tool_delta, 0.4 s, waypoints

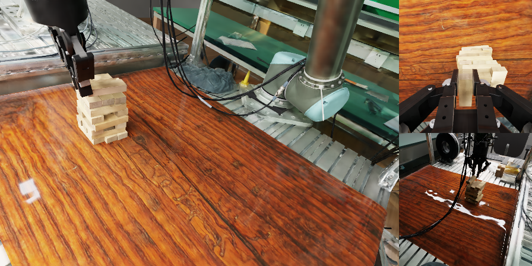R -165 230 379, 13 99 11, -64 0 77, 25. Camera 371, 13 60 79, 98 -21 0

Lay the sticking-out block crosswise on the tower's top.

R502500502500500501499
